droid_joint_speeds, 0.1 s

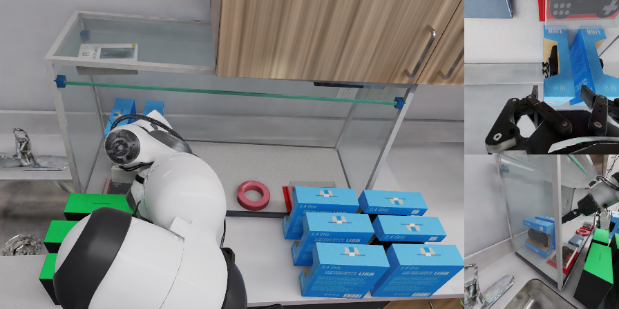R joints -98 29 84 -128 -98 169 68, 643 -106 197, 75 -5 -66, 7 100 0, 74. Camera -122 -204 923, 69 -14 -71, -10 -99 10

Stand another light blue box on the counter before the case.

[0.39, 0.27, -0.30, 0.21, -0.22, -0.16, 0.06, 0.10]
